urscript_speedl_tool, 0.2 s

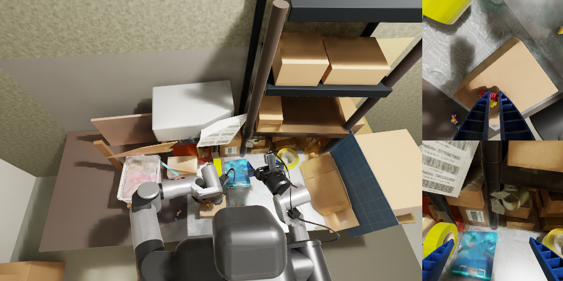R 222 1011 447, -22 55 81, 97 3 25, 102. L -7 1197 315, 1 100 0, 80 -1 -60, 11. Camera 1300, -1 87 49, 100 1 0

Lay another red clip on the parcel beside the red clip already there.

speedl(in_tool([0.000, 0.000, 0.000, 0.00, 0.00, 0.00]), a=5) # right
rq_move(0) # right
speedl(in_tool([0.013, -0.001, 0.068, 0.01, -0.01, -0.01]), a=5) # left
rq_move(255) # left
